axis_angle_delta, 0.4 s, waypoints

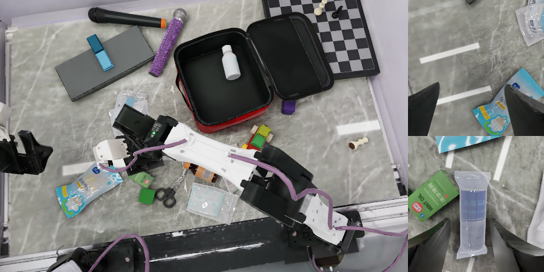R 262 156 33, -17 57 -80, 97 26 -2, 53. L 307 389 162, 66 -18 -73, -26 -97 1, 85. Camera 146 -5 767, 20 -2 -98, -14 -99 -1

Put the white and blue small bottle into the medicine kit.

right position: 0.2 -0.2 -2.0; rotation: 0.91 -0.40 -0.09 0.5; gripper: 4.8
left position: 0.0 0.0 0.0
